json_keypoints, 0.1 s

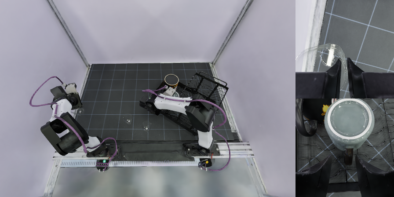R 293 -101 99, 66 -56 -50, -66 -75 -1, 41. L 283 485 99, 57 15 -81, 25 -97 0, 8. Camera -111 15 856, 50 1 -87, -1 -100 -2
{"right": {"points": [214.0, -33.7, 159.4, 312.8, -78.1, 99.4, 272.6, -124.2, 98.6]}, "left": {"points": [215.0, 466.8, 196.4, 286.8, 471.3, 99.4, 279.8, 498.3, 99.4]}}

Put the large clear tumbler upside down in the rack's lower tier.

{"right": {"points": [202.6, -16.1, 198.5, 304.3, -52.2, 137.5, 265.1, -100.2, 132.3]}, "left": {"points": [221.5, 453.6, 234.7, 287.7, 449.9, 134.2, 282.2, 469.0, 131.8]}}
